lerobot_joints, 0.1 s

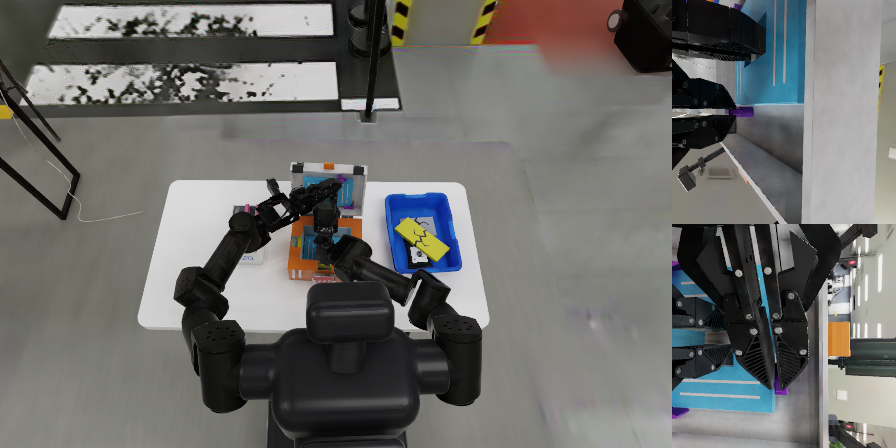R joints -42 -9 67 -75 -48 -2 -60, 632 12 190, 97 -7 -21, -8 -100 0, 14. L joints -46 28 -47 -64 142 37 2, 618 -16 266, 52 -85 -9, 17 1 99, 7. Camera -129 30 1339, 49 -3 -87, -3 -100 2
{"right_j1.pos": -41.5, "right_j2.pos": -9.5, "right_j3.pos": 67.0, "right_j4.pos": -74.6, "right_j5.pos": -47.5, "right_j6.pos": -2.3, "right_j7.pos": -59.6, "right_grip.pos": 14, "left_j1.pos": -46.4, "left_j2.pos": 27.6, "left_j3.pos": -46.5, "left_j4.pos": -63.9, "left_j5.pos": 141.9, "left_j6.pos": 36.7, "left_j7.pos": 2.0, "left_grip.pos": 7}

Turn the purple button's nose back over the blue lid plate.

{"right_j1.pos": -41.5, "right_j2.pos": -9.5, "right_j3.pos": 67.0, "right_j4.pos": -74.6, "right_j5.pos": -47.5, "right_j6.pos": -2.3, "right_j7.pos": -59.6, "right_grip.pos": 0, "left_j1.pos": -46.0, "left_j2.pos": 30.0, "left_j3.pos": -46.5, "left_j4.pos": -72.8, "left_j5.pos": 140.0, "left_j6.pos": 29.7, "left_j7.pos": 10.9, "left_grip.pos": 4}
